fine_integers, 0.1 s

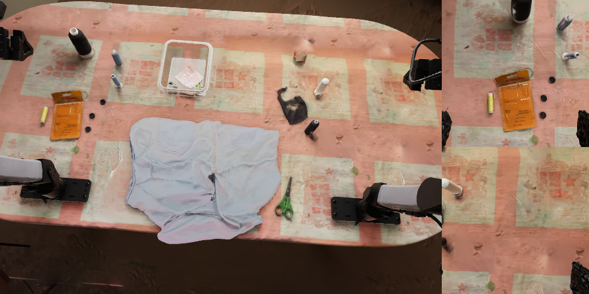R 273 -505 305, 44 2 -90, 2 -100 -2, 94. L 281 507 305, 46 -2 -89, -1 -100 2, 94. Camera -168 -28 945, 34 1 -94, 7 -100 2
27312,-50547,30456,-30406,-177,-7105,9400,28091,50692,30474,30337,-53,7371,9400

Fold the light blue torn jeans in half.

27312,-50547,30456,-30406,-177,-7105,9400,27934,49892,30340,30337,-288,7578,9400
